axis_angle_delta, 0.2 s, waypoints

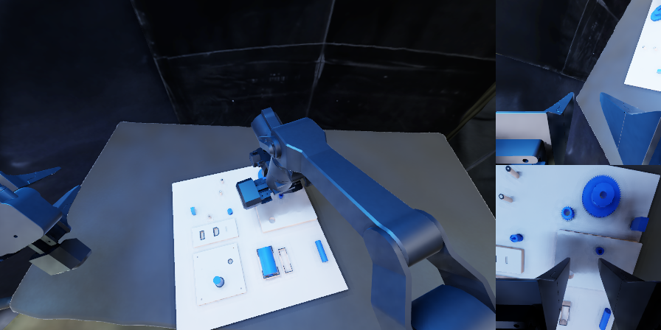R 422 -52 77, 13 6 -99, 42 -91 0, 36. L 312 277 303, 92 -3 -39, -37 -44 -82, 33. Camera 173 -18 561, 57 7 -82, 6 -100 -4

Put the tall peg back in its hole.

right position: 0.0 -0.1 -0.1; rotation: -0.33 -0.77 -0.55 0.3; gripper: 3.7
left position: -1.0 5.3 0.0; rotation: 0.00 0.00 1.00 9.8; gripper: 3.4
